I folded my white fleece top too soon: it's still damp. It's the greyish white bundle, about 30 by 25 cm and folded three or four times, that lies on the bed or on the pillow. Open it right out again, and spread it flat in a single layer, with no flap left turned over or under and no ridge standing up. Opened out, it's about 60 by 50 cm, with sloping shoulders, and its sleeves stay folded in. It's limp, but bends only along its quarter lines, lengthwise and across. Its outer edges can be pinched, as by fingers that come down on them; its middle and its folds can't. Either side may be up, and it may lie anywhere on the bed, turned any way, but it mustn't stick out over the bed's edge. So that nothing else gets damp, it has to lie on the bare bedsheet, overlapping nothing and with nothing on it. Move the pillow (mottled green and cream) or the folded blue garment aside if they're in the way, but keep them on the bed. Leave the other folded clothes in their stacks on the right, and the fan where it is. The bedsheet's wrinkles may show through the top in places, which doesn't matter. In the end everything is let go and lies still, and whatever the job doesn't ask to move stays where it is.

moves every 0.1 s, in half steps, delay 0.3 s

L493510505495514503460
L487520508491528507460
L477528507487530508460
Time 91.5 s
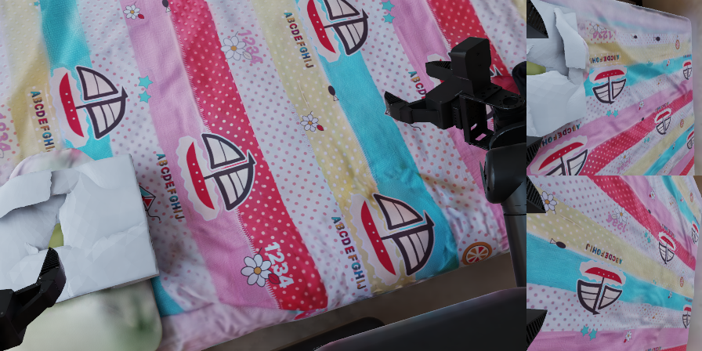C572 R562692358452559565581501559094e596653234 L415660277495560580600500507095e456647164

L477530505487530508473
L481528507489532508488
L481530507487532506495
L481532507487532506500
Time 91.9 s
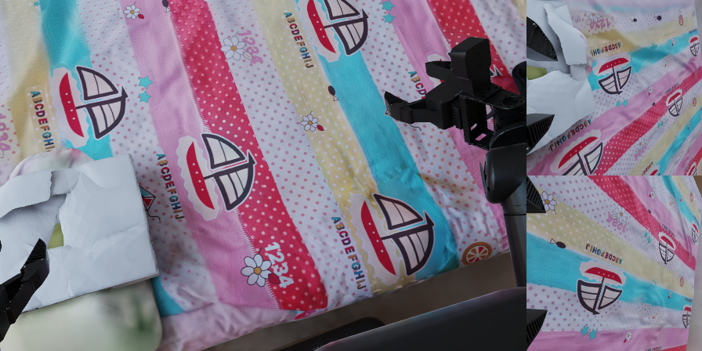C572 R562692358452559565581501559094e596653234 L413664279506565576599505488054e445642163

L479528509489532508500
L481528507489532508500
L480528509487532508500
L479528509487532508500
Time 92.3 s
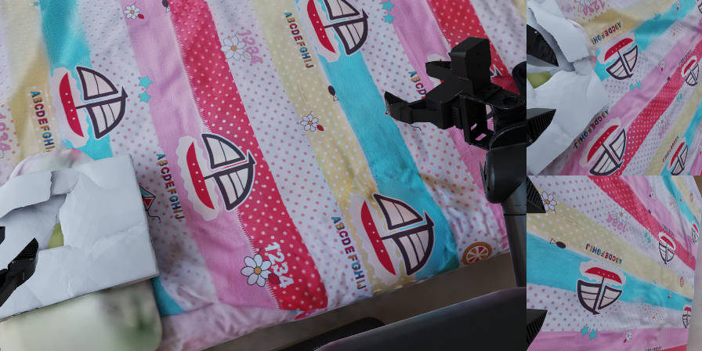C572 R562692358452559565581501559094e596653234 L409669280520571567593508463046e430635164

L479526509489532508500
L479528507489530508500
L479528509489530508500
L479528509487532508500
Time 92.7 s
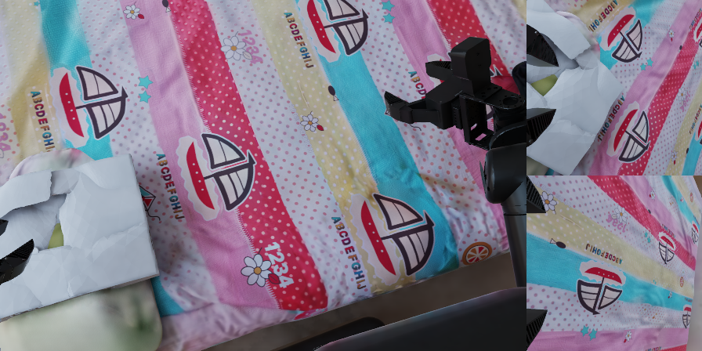C572 R562692358452559565581501559094e596653234 L406674282531578555580509441046e418627170

L477526509487532508500
L476524511489532508500
L478524511489532507500
L478524511489530507500
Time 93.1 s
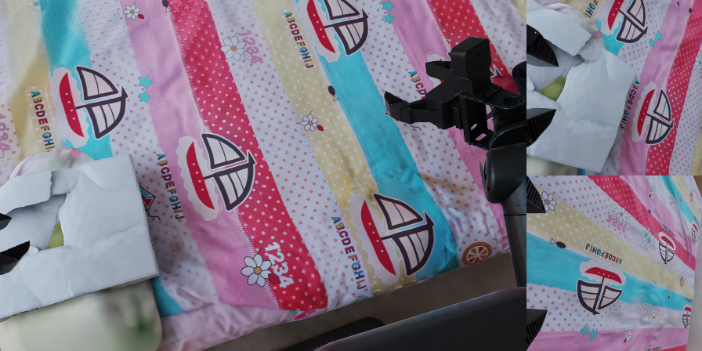C572 R562692358452559565581501559094e596653234 L402680284538584539563508423046e410621179

L478524513491530509500
L482524512491532509500
L484524512489532507500
L488530510493516503500
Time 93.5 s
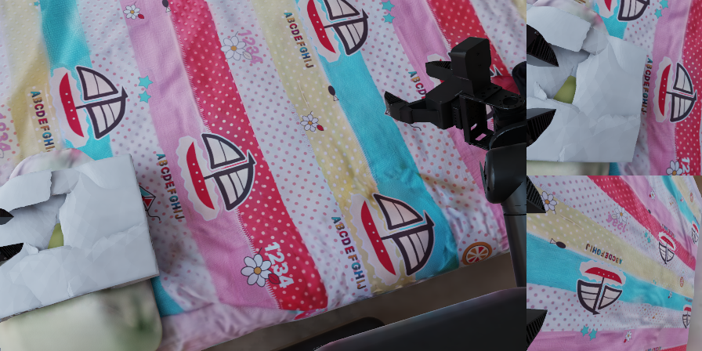C572 R562692358452559565581501559094e596653234 L398685285540589523543504410046e407620192

L493532509
L496534499
L498528500
L498522500e499496508
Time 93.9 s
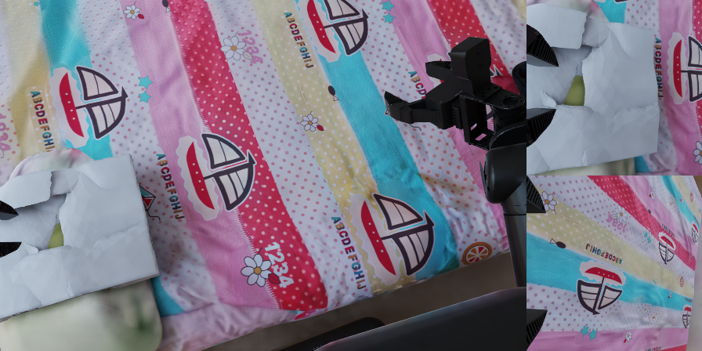C572 R562692358452559565581501559094e596653234 L396691287539591511527500404046e408622205

L500516502e497494506
L496514497
L498512500
L500514500
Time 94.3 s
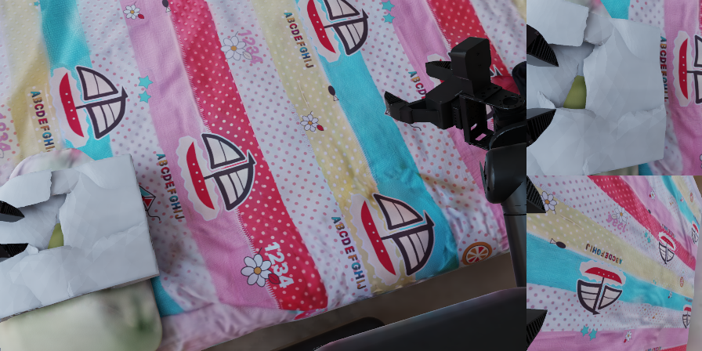C572 R562692358452559565581501559094e596653234 L395696287540591511527500404046e409622207

L500514500
L498512500
L498506500
hold
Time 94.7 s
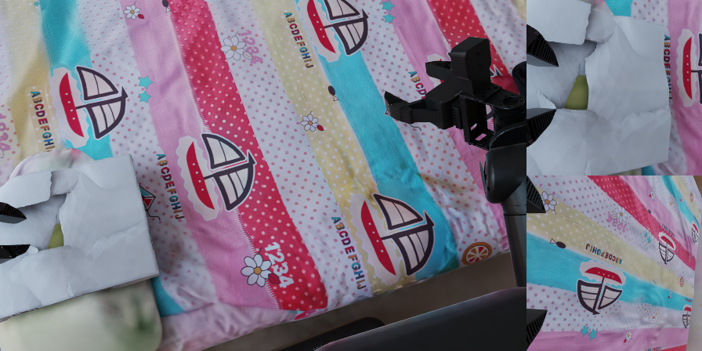C572 R562692358452559565581501559094e596653234 L395699287539591511527500404046e409622208

hold
hold
L500504498
L503508494
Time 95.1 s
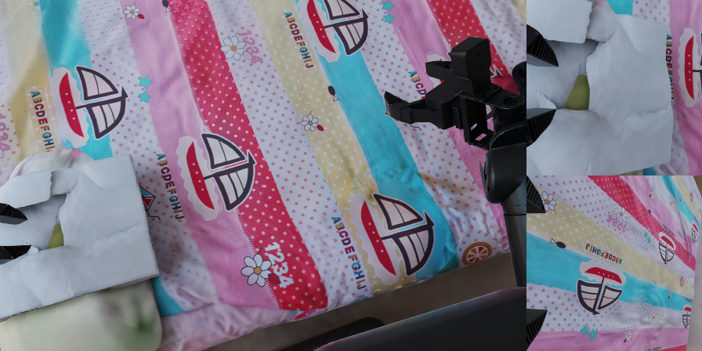C572 R562692358452559565581501559094e596653234 L395700287540591511527500404046e409623208

L503512490
L503512492
L501512494
L501512494
L503514494
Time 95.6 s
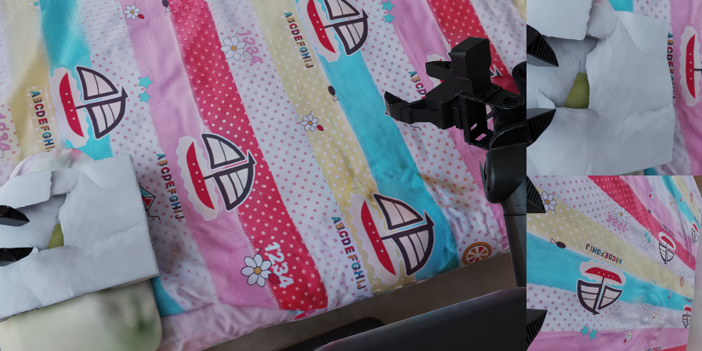C572 R562692358452559565581501559094e596653234 L395701287539591511527500404046e409623208

L502514498
L500514498
L500508500
L500508500
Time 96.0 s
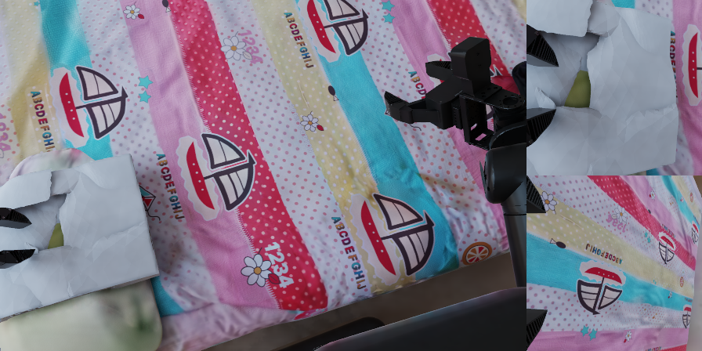C572 R562692358452559565581501559094e596653234 L395703286539591511527500404046e410624208

L500512500
L500514500
L500500500
L500500500
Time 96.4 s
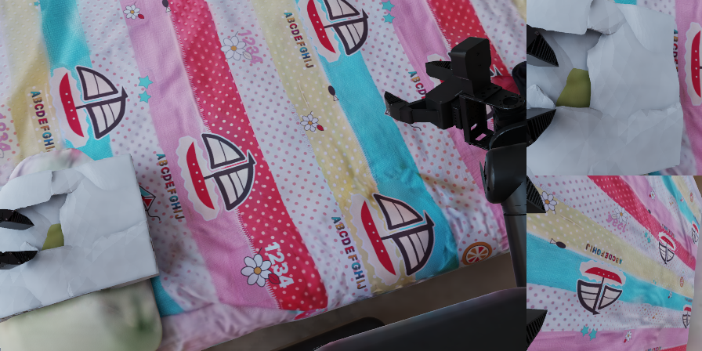C572 R562692358452559565581501559094e596653234 L395705286539591511527500404046e410624209

hold
hold
L500502500500500500460
L500502500500500500460
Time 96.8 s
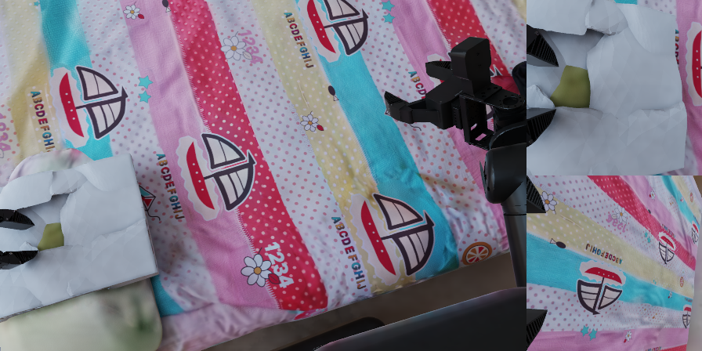C572 R562692358452559565581501559094e596653234 L395706286539591511527500404046e411624210

L502502500500500500464
L502502498500500500483
L502502500500500500492
L500502500500500500492
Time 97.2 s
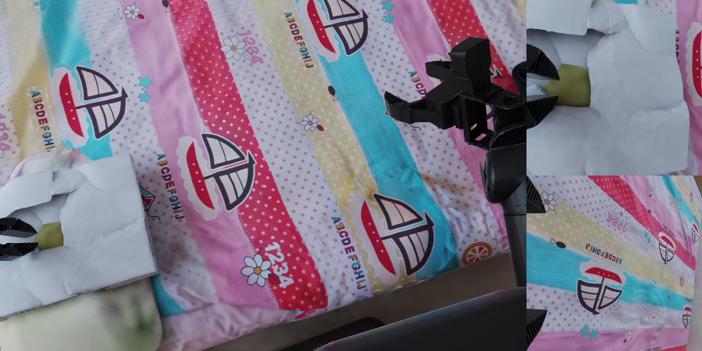C572 R562692358452559565581501559094e596653234 L395706286539591511527500404013e411624210

L500502500500500500492
hold
hold
hold
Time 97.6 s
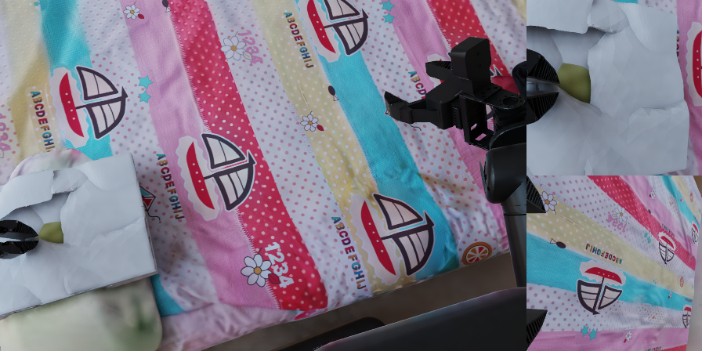C572 R562692358452559565581501559094e596653234 L395706286539591511527500404009e411624210

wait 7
L510486501
L518472501
L537472507
L553478514499502504492
L558484516
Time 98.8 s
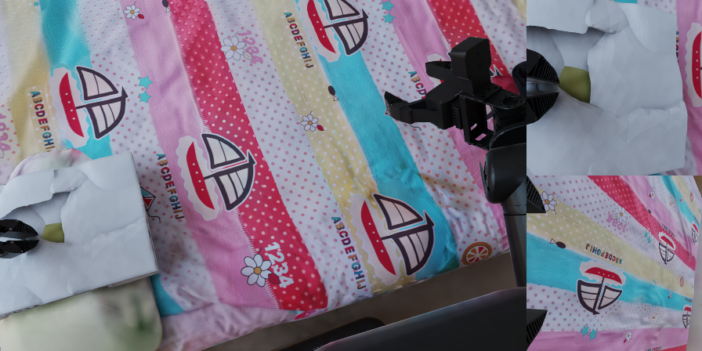C572 R562692358452559565581501559094e596653234 L396705286539591511528500404009e410624208

L550486515500502502492
L537490511
L523492507
L520494505500502502492
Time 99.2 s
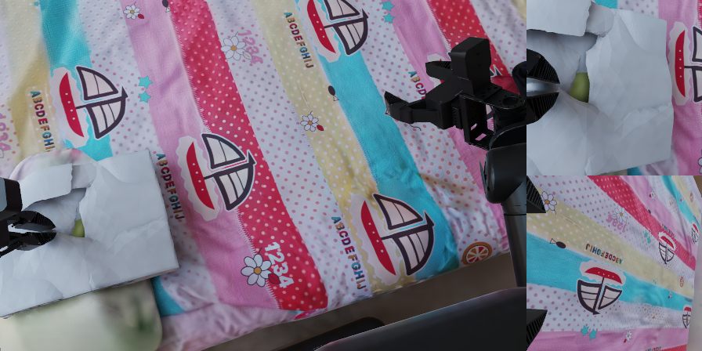C572 R562692358452559565581501559094e596653234 L406701289537592511527500404009e410625204

L520494505
L523494505
L518496503498500500492
L516494502
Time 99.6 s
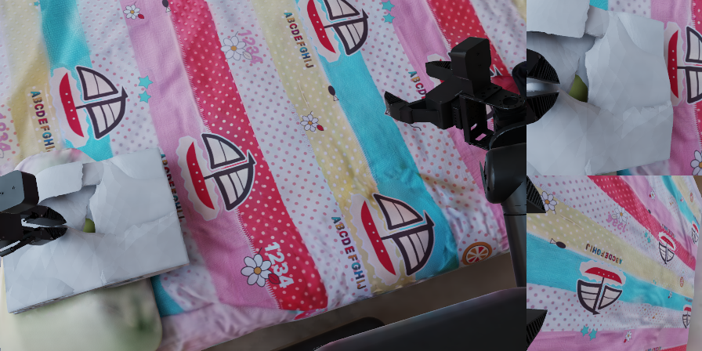C572 R562692358452559565581501559094e596653234 L410700291536593510527500404009e411626203

L514494504
L514496504500500502492
L514496502
L514494502
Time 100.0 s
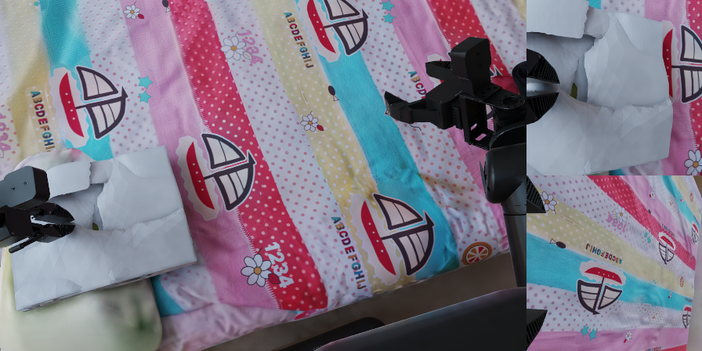C572 R562692358452559565581501559094e596653234 L414699292536593510527500404009e411626203

L506496501
hold
hold
hold
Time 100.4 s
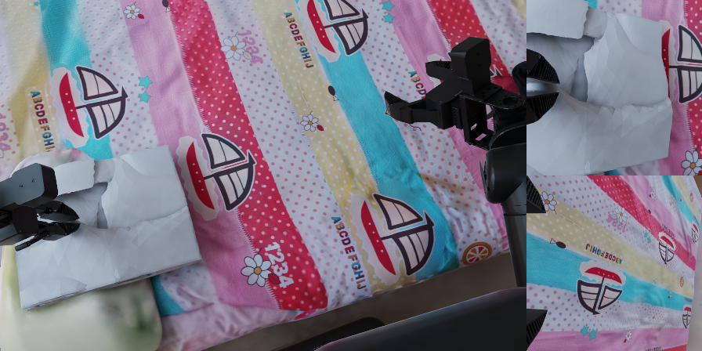C572 R562692358452559565581501559094e596653234 L416699292535593510528500404009e411627203

L529498510497502504492
L558498518497502508492
L558496518
L552498517499502506492
L556502520497500510492
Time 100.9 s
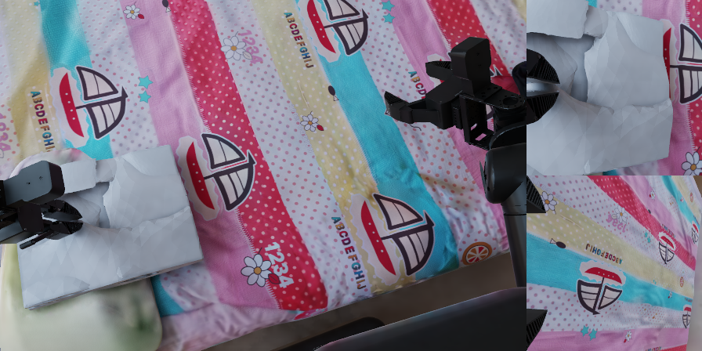C572 R562692358452559565581501559094e596653234 L419699293532594508528499404009e412628204

L556498518
L554502518499502504492
L556508520
L550506515
